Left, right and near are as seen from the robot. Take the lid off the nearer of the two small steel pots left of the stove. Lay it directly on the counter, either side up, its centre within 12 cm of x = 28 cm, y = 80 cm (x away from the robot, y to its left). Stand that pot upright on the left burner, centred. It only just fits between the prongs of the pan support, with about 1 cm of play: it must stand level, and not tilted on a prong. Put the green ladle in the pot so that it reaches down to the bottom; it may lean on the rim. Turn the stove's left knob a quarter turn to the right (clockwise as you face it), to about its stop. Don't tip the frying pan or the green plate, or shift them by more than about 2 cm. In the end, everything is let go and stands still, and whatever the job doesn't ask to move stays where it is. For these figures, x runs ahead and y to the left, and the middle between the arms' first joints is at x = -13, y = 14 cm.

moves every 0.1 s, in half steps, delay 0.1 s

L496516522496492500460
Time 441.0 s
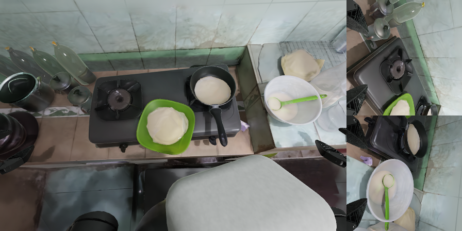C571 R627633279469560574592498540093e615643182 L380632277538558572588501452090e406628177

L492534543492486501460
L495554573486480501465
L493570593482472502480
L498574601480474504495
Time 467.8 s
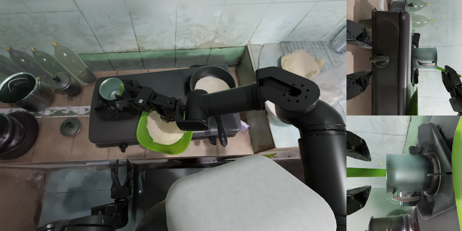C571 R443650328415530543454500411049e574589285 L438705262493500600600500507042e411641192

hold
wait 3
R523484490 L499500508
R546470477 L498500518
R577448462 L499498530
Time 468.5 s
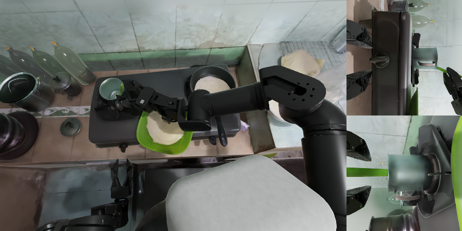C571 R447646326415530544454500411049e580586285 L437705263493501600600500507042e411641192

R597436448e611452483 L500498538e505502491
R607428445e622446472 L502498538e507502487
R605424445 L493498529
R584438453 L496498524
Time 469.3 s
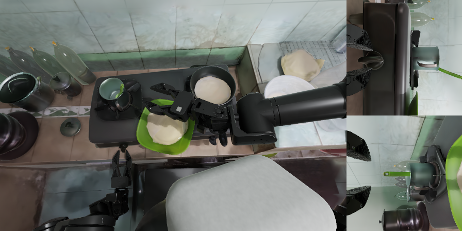C571 R476626311415529544454500411049e610572275 L437705273494500600600500506013e411642194

R500504498 L502500502500500500488
R500504498 L502500502500500500488
R500504498 L502500502500500500488
R500504500
hold
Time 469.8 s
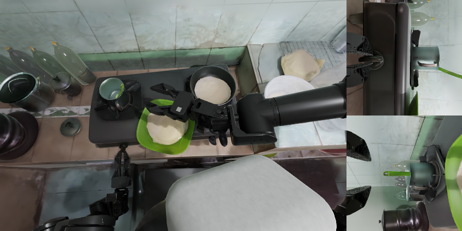C571 R476627311415529544454500411049e610572275 L437705273494500600600500506013e410641193

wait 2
L502500502498500522490
L502500502498500544490
L500500502495500571490
L500500502493500589490e469456467
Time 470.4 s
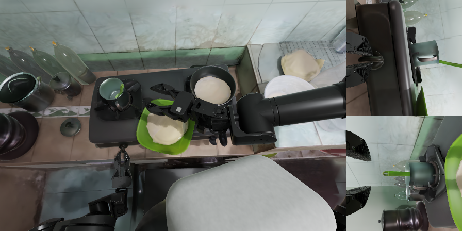C571 R476627311415530544454500411049e610572275 L437705273493499600595530507013e407637192

L500500500494500597490e478460458
L500500500494500597490
L500500500491500595490
L500500500491498595490
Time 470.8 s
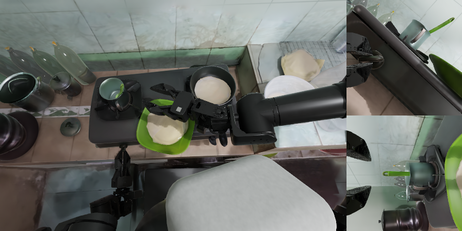C571 R476627311415530544454500411049e610572275 L437705273494499600545589504013e404632186

L500500500492498581490e519506464
L500500500495498567490e526512463
L498500500496498543490
L498502500499498528490
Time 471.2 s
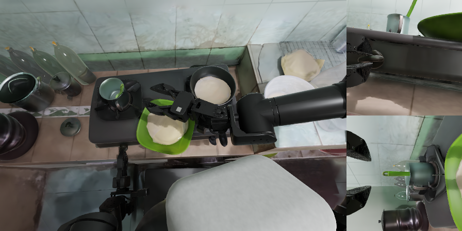C571 R476627311415530544454500411049e610572275 L437705273494500600506600501013e406633182

L498502500499500514490
hold
hold
hold
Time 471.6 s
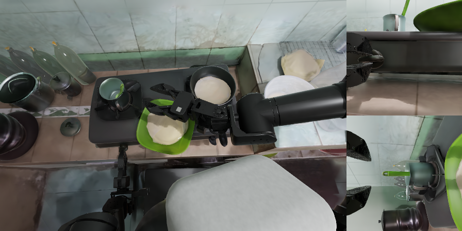C571 R476627311415530544454500411049e610572275 L437705273494499600500600501013e407633182

L498500500498500500530
L498500500498500500530
L500500500500500500526
L500498500500500500511
hold
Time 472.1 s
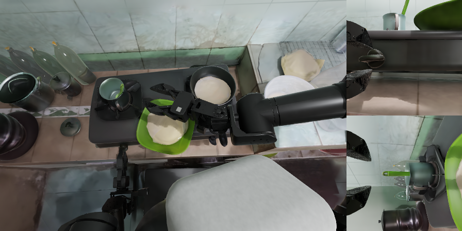C571 R476627311415530544454500411049e610572275 L437705273494500600500600500042e407633182

hold
hold
hold
L500500484
L503500470
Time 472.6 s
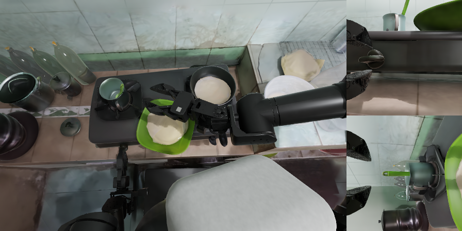C571 R476627311415530544454500411049e610572275 L437704272494500600500600500042e407633181

L505502447
L507502433
L506506437e514492462
L505506449e516494462
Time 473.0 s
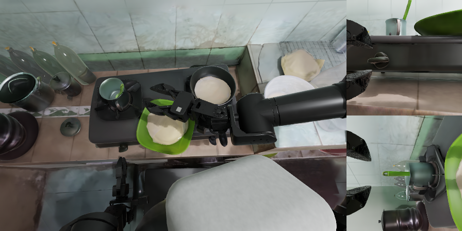C571 R476627311415530544454500411049e610572275 L438704261495500600500600500042e407631178

L497504474
L499502492
hold
hold
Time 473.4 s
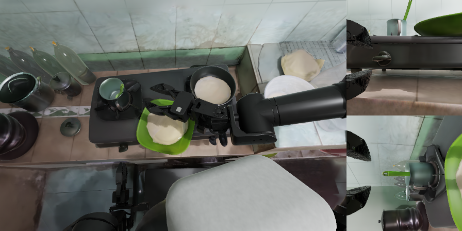C571 R476627311415530544454500411049e610572275 L438705258494500600500600499042e409630174

hold
hold
hold
hold
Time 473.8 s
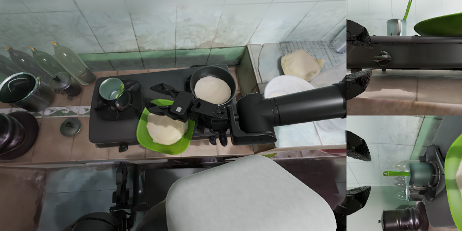C571 R476627311415530544454500411049e610572275 L438705258494500600500600500042e409630174

hold
hold
hold
hold
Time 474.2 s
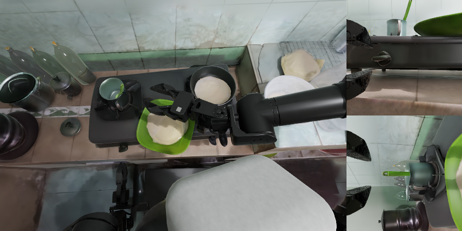C571 R476627311415530544454500411049e610572275 L438705258494500600500600500042e409630174

hold
hold
hold
